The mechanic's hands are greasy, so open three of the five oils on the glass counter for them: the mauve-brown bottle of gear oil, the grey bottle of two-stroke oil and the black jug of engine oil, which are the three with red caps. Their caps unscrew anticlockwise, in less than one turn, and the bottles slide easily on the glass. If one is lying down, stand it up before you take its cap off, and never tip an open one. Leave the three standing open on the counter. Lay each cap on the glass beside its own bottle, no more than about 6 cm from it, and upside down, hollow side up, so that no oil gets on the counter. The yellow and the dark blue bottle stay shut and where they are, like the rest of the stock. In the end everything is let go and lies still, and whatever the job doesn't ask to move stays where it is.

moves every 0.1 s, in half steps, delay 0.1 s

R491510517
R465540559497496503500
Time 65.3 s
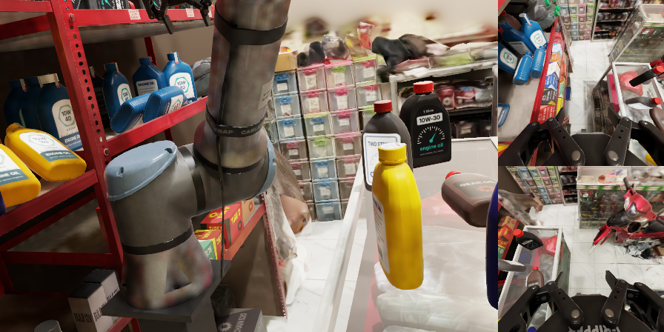C516 R678492438513588546596501471088 L469492509518587545595497468088

R422586615491490505500
R364646671486484508500
R377632650487486507500
R326680668484482507500
R363640620487486504500
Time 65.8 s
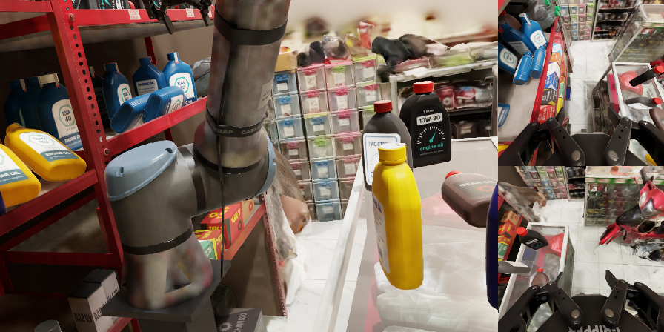C516 R665505455508590543597502476088 L469492509518587545595497468088

R310690628484484504500
R349650591489488503500
R295702590484484501500
R340658561487486501500
R298706549484484501500
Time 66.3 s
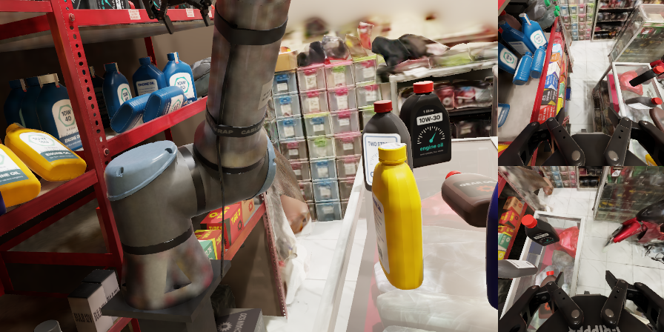C516 R640530473504593536599503483088 L469492509518587545595497468088

R345658529489488500500
R317694511487484498500
R363648501490488498500
R348668485489486497500
R355664472489488497500
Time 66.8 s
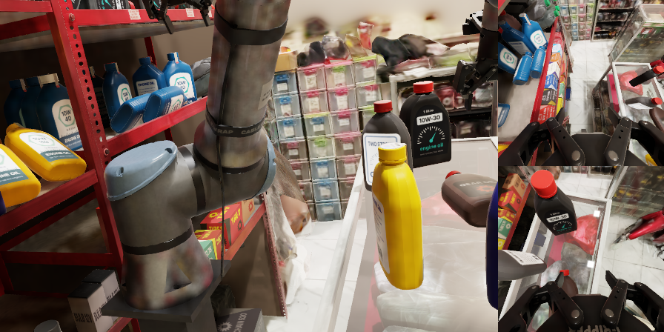C516 R614556477501595530600502491088 L469492509518587545595497468088

R376644469490490496500
R412604474493492496500
R447564482496496498500
R473534489
R487518495
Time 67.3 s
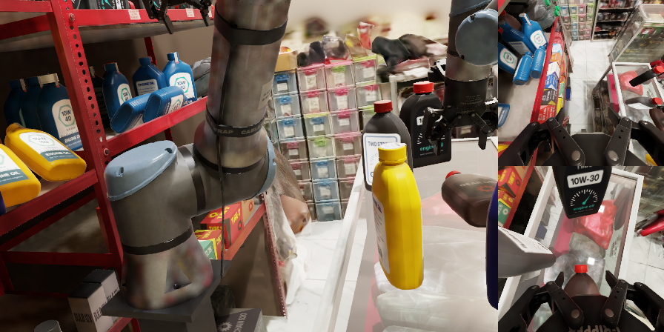C516 R598575474501596526600500495088 L469492509518587545595497468088

R494510497
R496506498
hold
hold
hold
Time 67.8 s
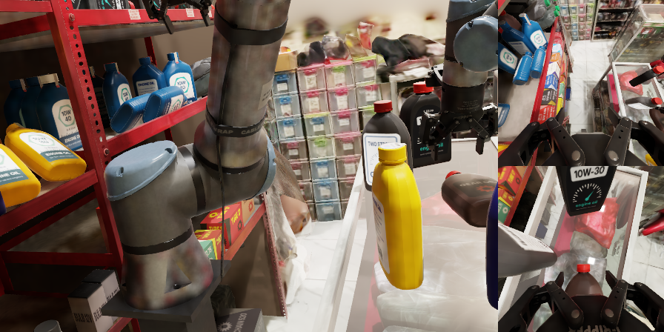C516 R596577474501597526600500495088 L469492509518587545595497468088

hold
hold
R501508501500500500476
R501518501500500500476
R500526503500500500476
R500530503
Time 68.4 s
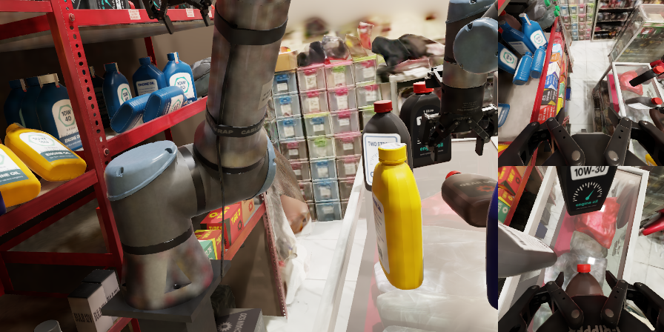C516 R596578474501597526600500495080 L469492509518587545595497468088

R501532504500502500491
R501530504
R503528503
R501526501
R501524501
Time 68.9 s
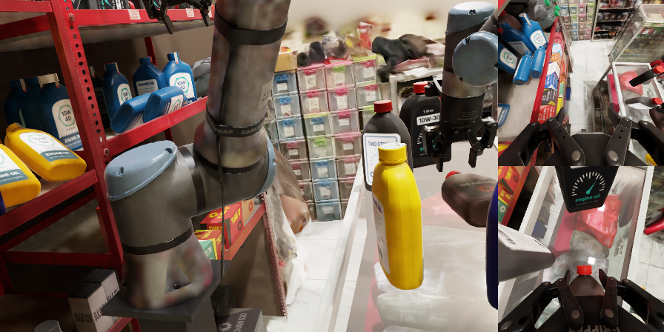C516 R596582474501597526600500495064 L469492509518587545595497468088

R501520501
R500518503
R500516503
R501516501
R501514501
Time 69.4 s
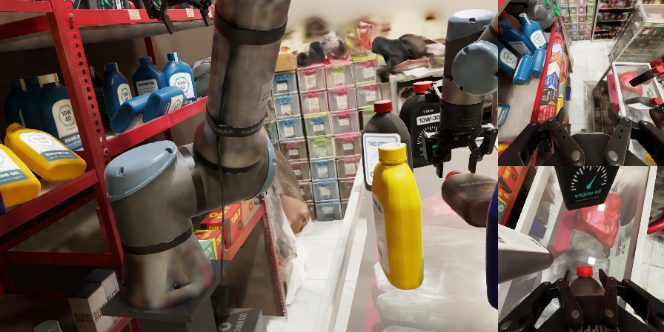C516 R596585474501597526600500495064 L469492509518587545595497468088

R501512501
R503510503
R503510503
R503510503
R501510501
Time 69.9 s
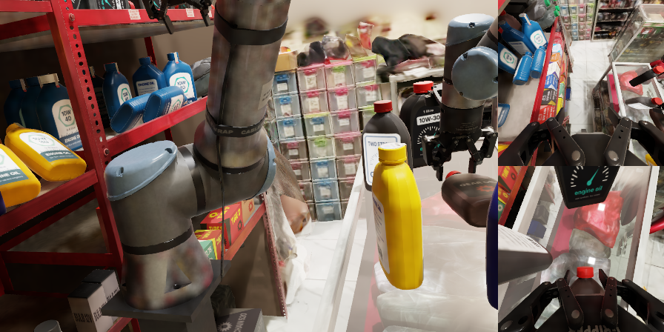C516 R596587474501597526600500495064 L469492509518587545595497468088

R501508501
R501508501
R501508501
R501508501
R501508501
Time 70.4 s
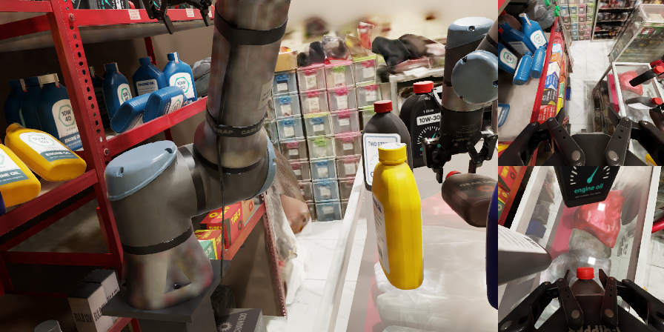C516 R596588475501597526600500495064 L469492509518587545595497468088

R501508501
R503508503
R501504501500502500461
R501502501500502500461
R501500501500502500461
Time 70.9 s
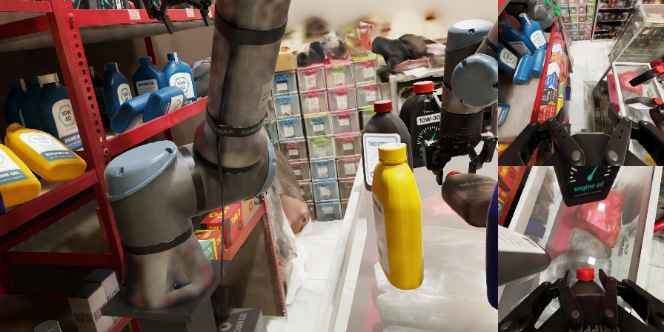C516 R596589475501597526600500495064 L469492509518587545595497468088

hold
R501500501501500499476
R501500501500500500486
R501500501500500500486
R500500500500500500486
hold
R500488497
R500476497
R500464494500502500490
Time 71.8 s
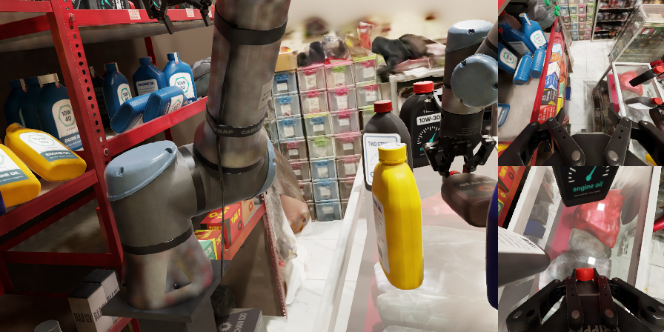C516 R596589475501597526600500494038 L469492509518587545595497468088

R499454496
R497450494
R496448496500504500490
R496446496
R496448496
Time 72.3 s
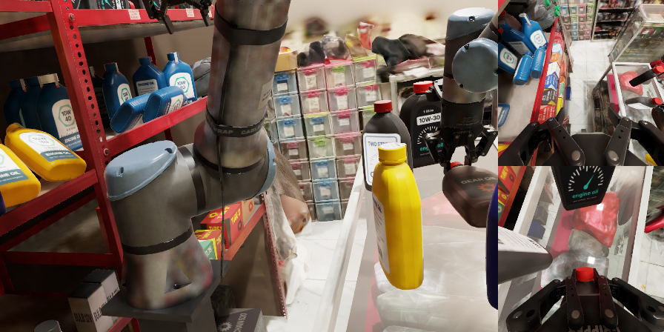C516 R597584474502597525600500493039 L469492509518587545595497468088

R496448493501504501490
R496448490501506501490
R496448490501506501490
R496446490501508501490
R496446490500508500490
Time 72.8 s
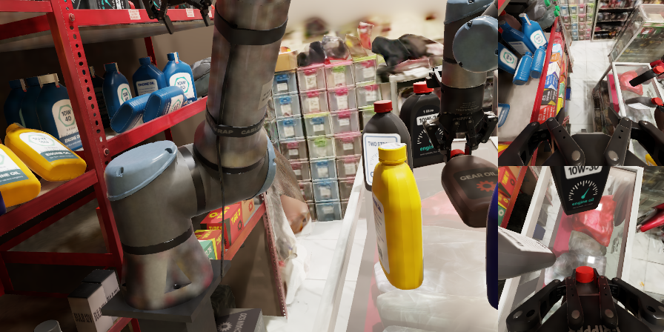C516 R597576473503597525600500490038 L469492509518587545595497468088

R497446489500508500490
R496448487500506500490
R497450489501506501490
R496450487501506501490
R496450487503508500490
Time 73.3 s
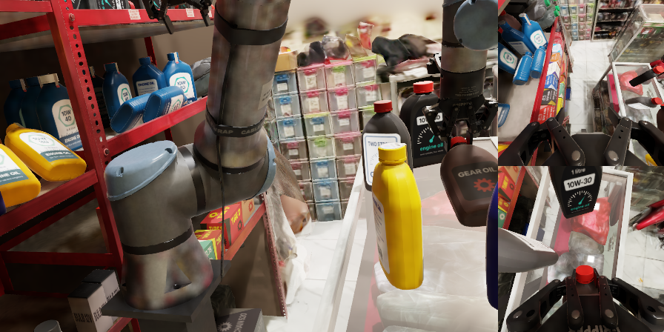C516 R597569471504597525599499486038 L469492509518587545595497468088

R496448484503510500490
R496448484503510500490
R498448483501510501490
R498450483501510501490
R496450482507510499490
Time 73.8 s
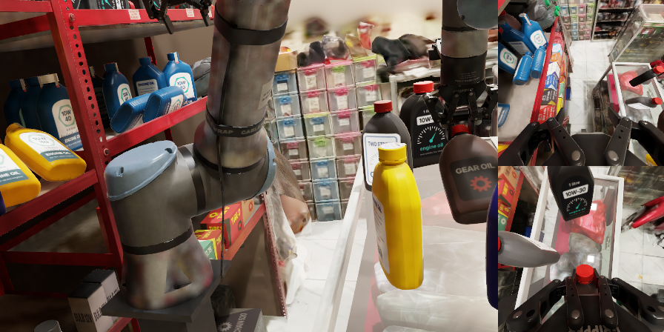C516 R596562469505597525598499482038 L469492509518587545595497468088

R496450482514512498490
R496450482518512496490
R498452480523512495490
R499456479528514492490
R499456476536514491490
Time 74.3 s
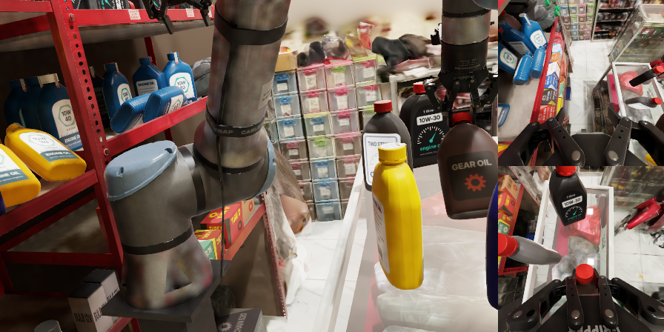C516 R596555466509594532597499476038 L469492509518587545595497468088

R501456475541516488490
R499456473546516487490
R501460472551518484490
R499462470553520483490
R499470473549518484490
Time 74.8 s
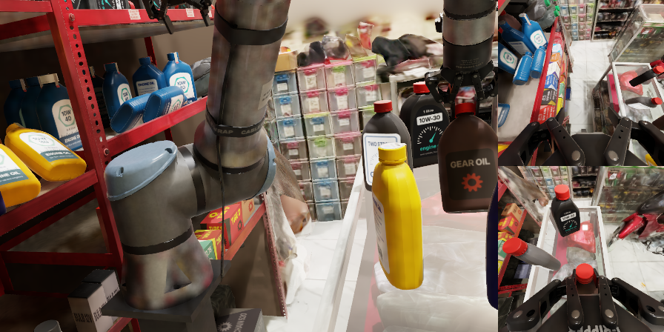C516 R596549462519585549594499467038 L469492509518587545595497468088

R499478476541514486490
R499484482534510490490
R499488484527508491490
R499490487523508492490
R499492487519506493490
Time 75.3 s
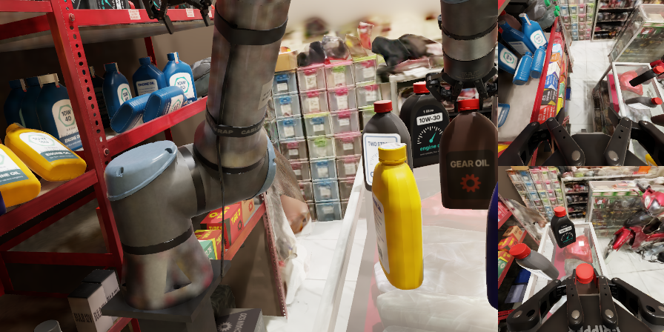C516 R596546459529571564592499460038 L469492509518587545595497468088

R499494490514506495490
R500496492513504496490
R500498492513504496490
R500498492511504495490
R500498492511504495490
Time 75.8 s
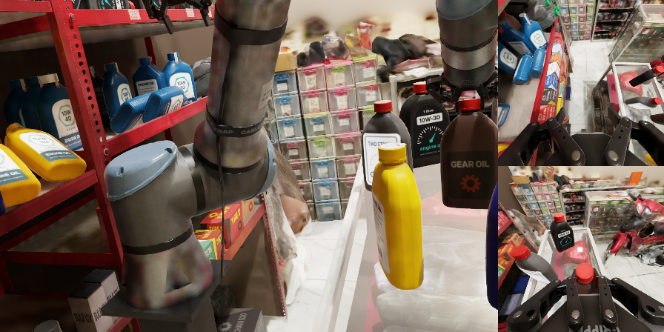C516 R596545457533565568590499457038 L469492509518587545595497468088

R500498492511504495490
R499500493511504495490
R499500493511504495490
R499500493511504495490
R500500492510504496490
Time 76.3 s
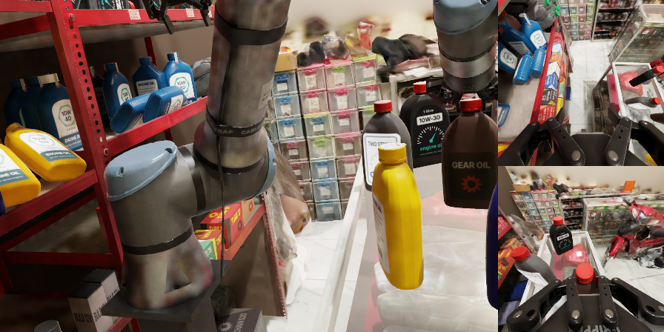C516 R596545456536560571589499455038 L469492509518587545595497468088

R500500492510504496490
R500500492510504496490
R500500494509504497490
R500500497506502497490
hold
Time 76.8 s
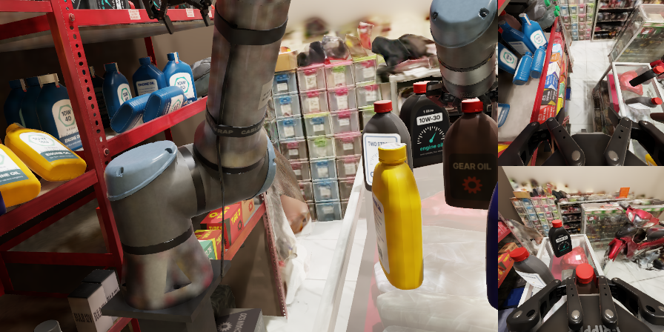C516 R597545455539556573588500453038 L469492509518587545595497468088

hold
hold
hold
hold
hold
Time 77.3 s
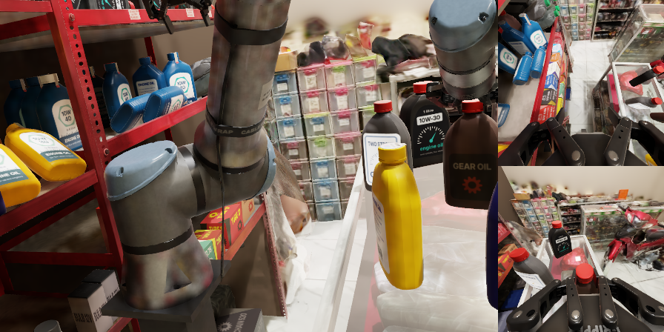C516 R597545455540555573588500452038 L469492509518587545595497468088

L503502503
L511508509503504500500
L525518520504508499500
L542532532509514497500
L564546541510518496500
L586560547513524493500
L610574550516530493500
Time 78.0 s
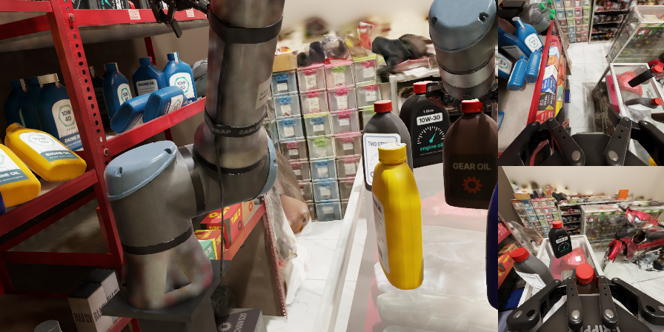C516 R596545455540555574588500452038 L473495513521586547593498463088

L635586546517534492500
L659594534520538489500
L681602519520542486500
L700608495522546485500
L713612469520548484500
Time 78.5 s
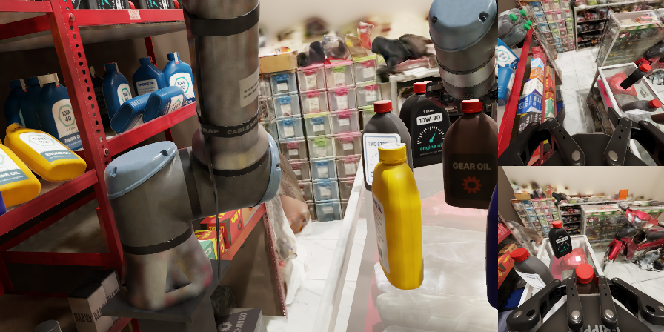C516 R596545455540555574588500452038 L493508519533580550585498447088

L719614438519550482500
L720612409517552481500
L666584419513540485500
L660580398513540485500
L652576378512540483500
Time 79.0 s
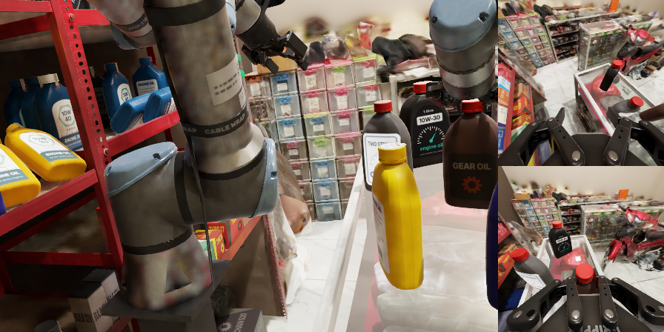C516 R597545455540555574588500452038 L525524512552571547569497428088

L654578354512542480500
L650576333512544480500
L636570321509544480500
L615562319508542482500
L594552328506538483500
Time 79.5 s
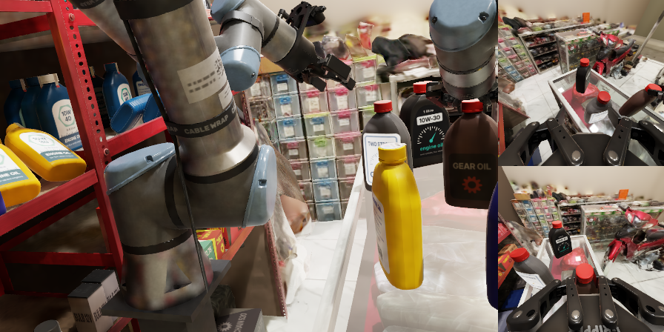C516 R597545455540555574588500452038 L547535490568563538551496414088

L572542346506532486500
L551532371503526489500
L535522403503518492500
L521514438502512496500
L512508464500506497500
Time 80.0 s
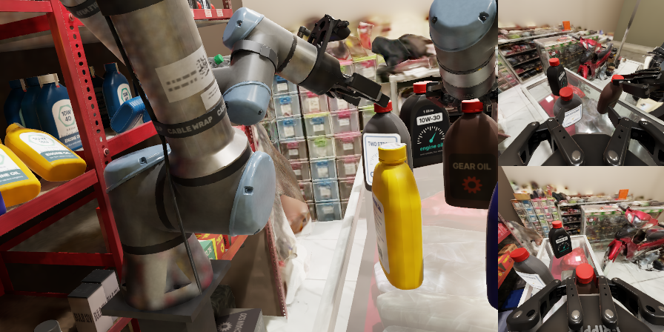C516 R597545455540555573588500452038 L558541469577557528537496407088

L506506480
L502504490
L502502496
hold
hold
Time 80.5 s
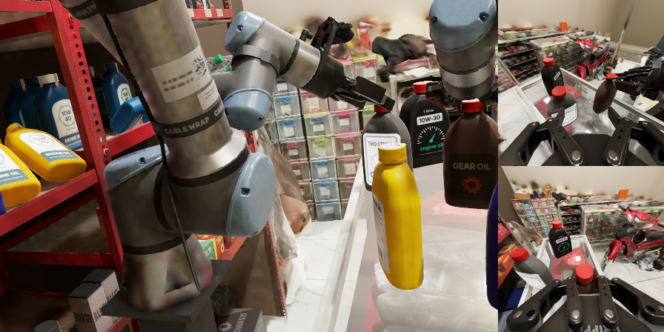C516 R597545455540555573588500452038 L559542466578557526535496406088

R500500500500500500539
R500500500500500500539
R500500500500500500539
R500500500500500500539
R500500500500500500527
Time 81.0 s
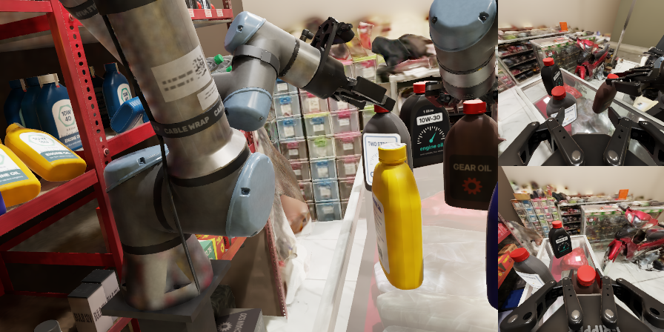C516 R597545455540555573588500452057 L559542466578557526535495406088

R500500500500500500512
R499500499486496502500 L506508494501502499500
R499500499470490503500 L514514489501504499500
R499498499456486506500 L522522482503506497500
R499496499447480509500 L526526478503506497500
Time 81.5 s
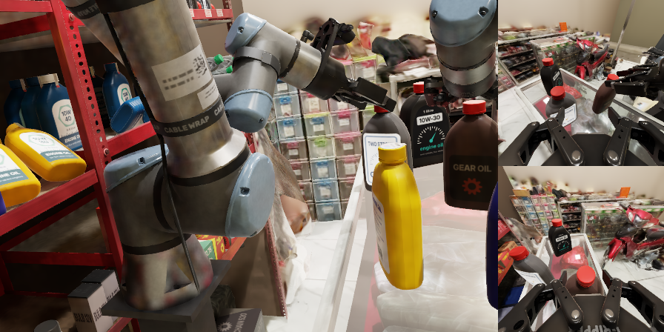C516 R597546455539559571589498454077 L560543465579556526534496406088

R499496499443478510500 L529530478503506497500
R496496498442476511500 L529530478503506497500
R496494498440474513500 L529532478503506497500
R496494498440474513500 L530532477503506497500
R496494498442472514500 L529532475503508497500
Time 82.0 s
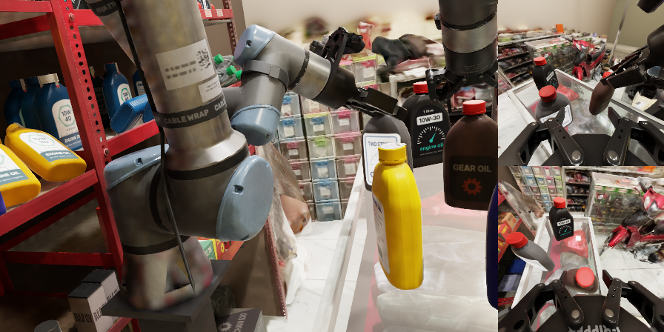C516 R597545454529579554593489465077 L564547462580555524531497405088

R496494498443472516500 L529532475503508497500
R496494498443472518500 L529530475503508497500
R496494498443470518500 L530530477501506499500
R496492498444470520500 L530530477501506499500
R497492497446470521500 L529530478503506497500
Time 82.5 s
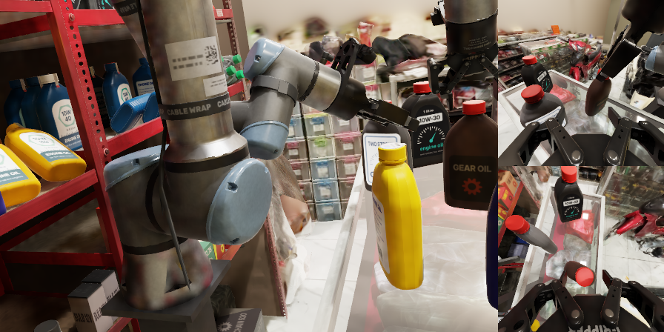C516 R596545454516594530598489483077 L568552458582553522527497404088

R499494499459478517500 L523522484
R499496499469482513500 L522522485
R497496500477488511500 L520520486501504499500
R497498500483490508500 L520520486501504499500
R500498500486492505500 L520520486
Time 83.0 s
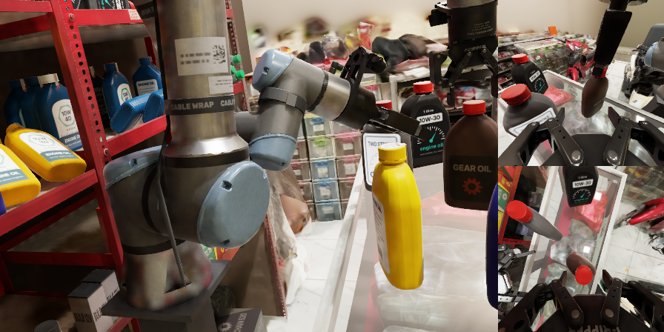C516 R596544454506599511600495496077 L572555455583552520525498403088

R500498500489492505500 L520518486501504499500
R500498500489494505500 L519516488503504497500
R500498500490494504500 L517514489
R500498500490496504500 L516514491
R499500499491496503500 L513512490501504499500
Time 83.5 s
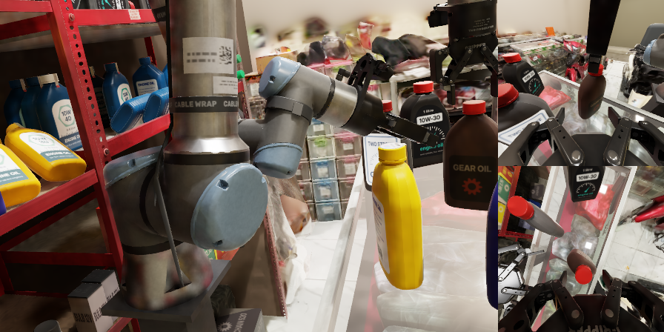C516 R596544453503600505600497500077 L575558453584551519523499403088

R499500499493496504500 L512512492
R499500499494496503500 L510510493
R500500500494496503500 L510508493
R499500501494498503500 L509508495
L507506496
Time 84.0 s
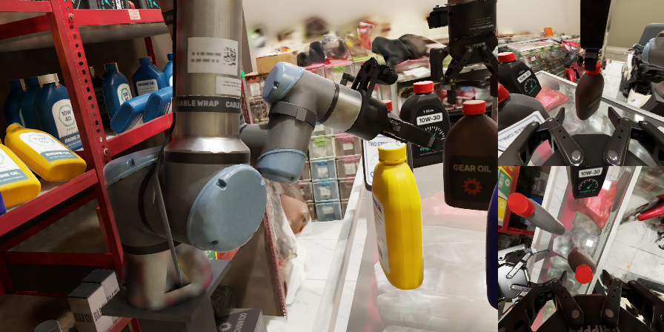C516 R596544453501600502600499502077 L576560452584551518521499402088

L506506497501502499500
L506504497
L506504497
L506504497
L507504496
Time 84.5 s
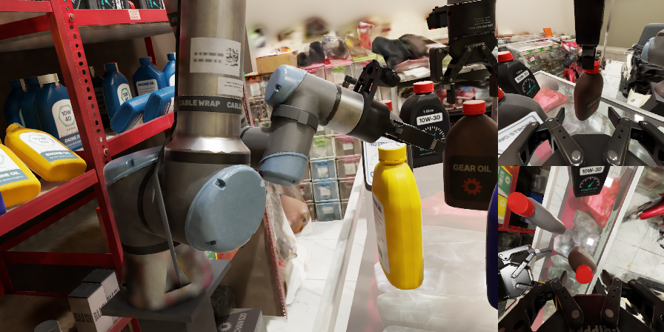C516 R596544454500600500600500503077 L577561451585551517521499402088

L506504497
L506504497
L506506497
L506506497501502499500
L506506497
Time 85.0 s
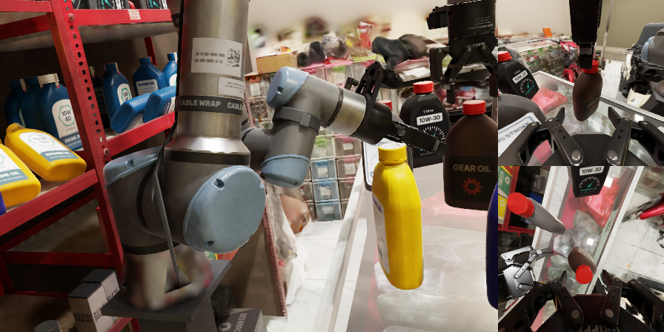C516 R596544454500600500600500502077 L578562451585550517520499402088

L506504497
L506504497
L504502499
hold
hold
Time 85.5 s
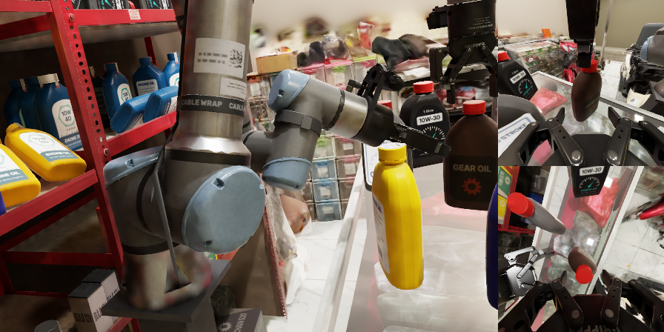C516 R596544454500600500600500502077 L579562450585550517519500402088

hold
hold
R500502497500498500490
R500504494500498500490
R499504493500500500490
R499506493
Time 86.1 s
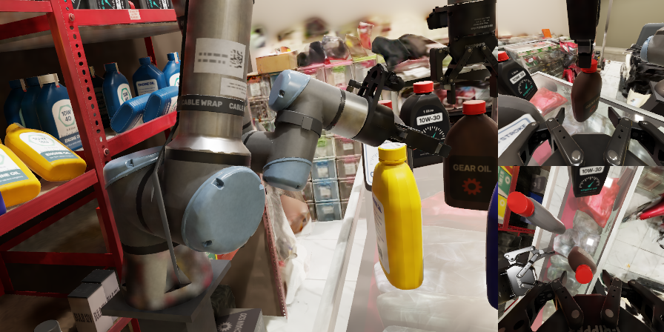C516 R596544453500600500600500503072 L579562450585550517519500402088

R499506493
R499506493
R499506496500500500492
R499506496500500500492
R500506497500500500492
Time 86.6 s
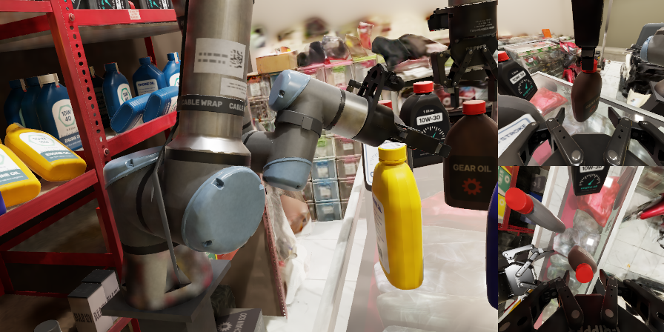C516 R596545452500600500600500503066 L579562450585550517519500402088

R499508499
R500508500
R500508500
R500510500
R500510500
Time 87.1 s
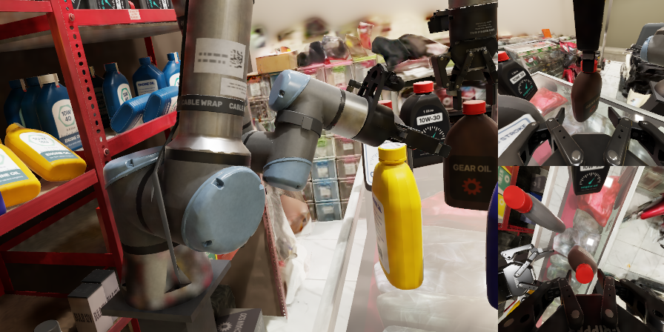C516 R596546452500600500600500503058 L579562450585550517519500402088

R500508500
R500506500500500500466
R500504500500500500466
R500502500500500500466
hold
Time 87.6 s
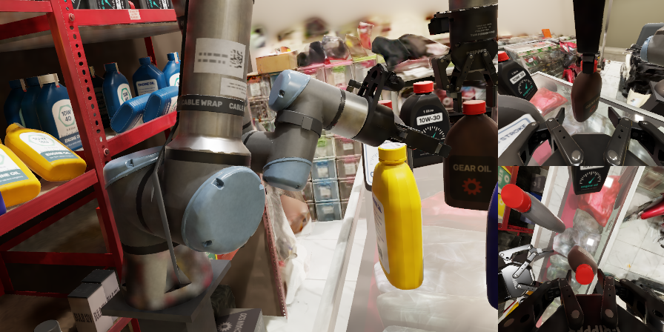C516 R596547452500600500600500503051 L579562450585550517519500402088

R500500500500500500481
R500500500500500500486
R500500500500500500486
R500500500500500500486
R500496500
R500490500
R500490500500474500490
R500490500500448500490
R499492501500424500490
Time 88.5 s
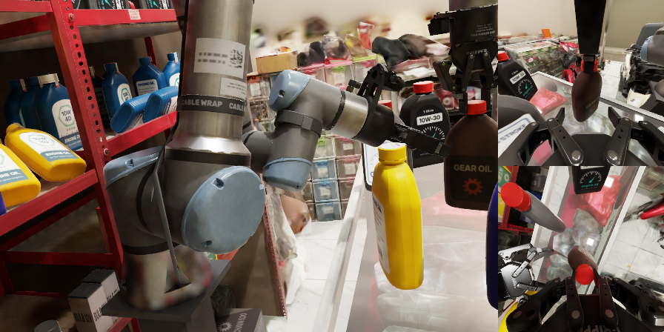C516 R596547452500600500600500506039 L579562450585550517519500402088

R499492501500408500490
R499494501500400500490 L510504496
R499494501500396500490 L519508493
R499494501501396501490 L528512492
R499494501501396501490 L533514491
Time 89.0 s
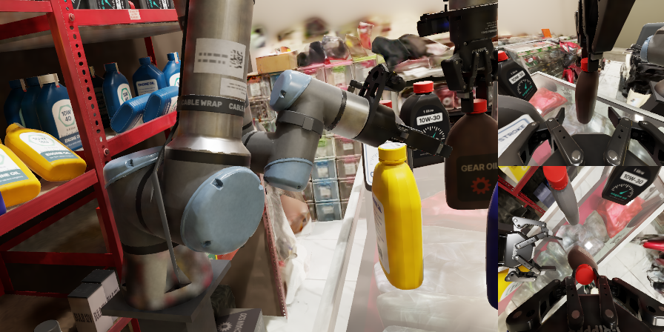C516 R596546452500600499587500550039 L580563450585550517519500402088

R499494501501420501490 L527512494
R499496501501444501490 L527510496500500500484
R499496501501468501490 L527508502500500500484
R499496501501484501490 L528508504500500500484
R500496503500492500490 L528508504
